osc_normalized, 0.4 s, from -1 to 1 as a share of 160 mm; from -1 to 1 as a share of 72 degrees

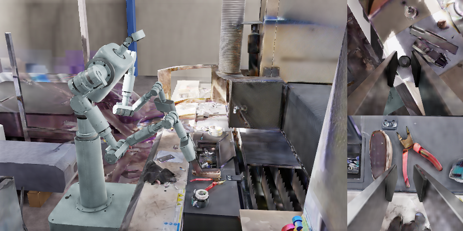R 553 -395 58, 42 1 -91, 3 -100 0, 30. L 327 273 58, 19 35 -92, 88 -48 0, 25. Camera 573 -1774 844, -10 93 -34, 99 11 0

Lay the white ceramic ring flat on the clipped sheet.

[0.000, 0.000, 0.000, 0.000, 0.000, 0.000, 0.35, 0.009, 0.040, -0.184, -0.002, -0.006, 0.004, 0.73]
